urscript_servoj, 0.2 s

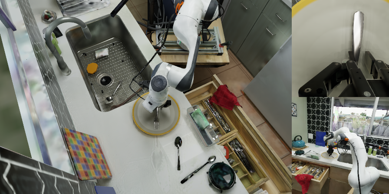R joints -21 33 -2 -81 2 108 -25, 627 -261 273, -12 6 -99, -1 100 6, 24. Camera 1115 -334 1382, -45 0 -89, -1 100 0
servoj([-0.3749, 0.5707, -0.0328, -1.4170, 0.0312, 1.8765, -0.4427])
rq_move(184)

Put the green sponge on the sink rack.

servoj([-0.3771, 0.5681, -0.0316, -1.4128, 0.0337, 1.8623, -0.4470])
